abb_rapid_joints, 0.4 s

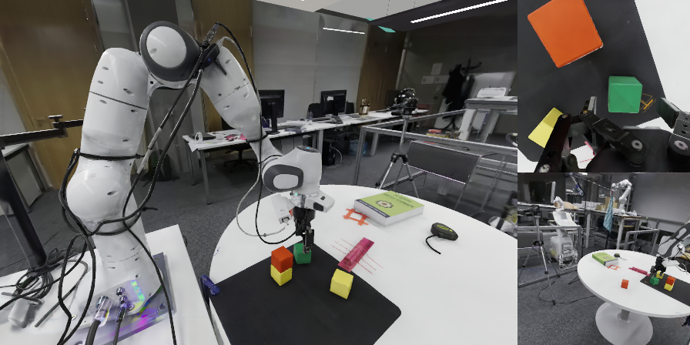R joints 3 23 -16 -131 12 152 -1, 512 -129 68, -2 -1 -100, 38 93 -1, 86. Camera 113 -578 575, 43 82 -37, 88 -48 -3
MoveAbsJ [3.1,23.0,-15.6,-130.7,12.5,151.9,-0.7], vmax, fine, tool0;
g_MoveTo 86.1;

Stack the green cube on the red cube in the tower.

MoveAbsJ [0.2,30.0,-12.0,-128.1,16.1,157.1,-2.2], vmax, fine, tool0;
g_MoveTo 46.7;
